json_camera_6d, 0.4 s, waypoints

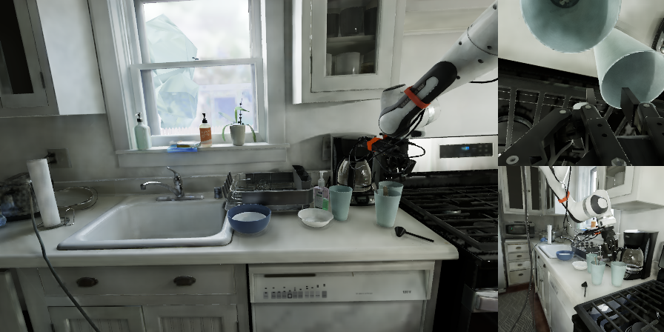R 576 43 966, 28 88 38, -27 -31 91, 31. Camera 452, -4 -97 -22
{"arm": {"position": [0.576, 0.043, 0.966], "rotation": [-0.920, 0.360, -0.155, -0.274, -0.308, 0.911], "gripper": 0.031}}

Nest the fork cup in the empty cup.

{"arm": {"position": [0.585, 0.074, 0.978], "rotation": [-0.923, 0.354, -0.152, -0.270, -0.313, 0.910], "gripper": 0.030}}
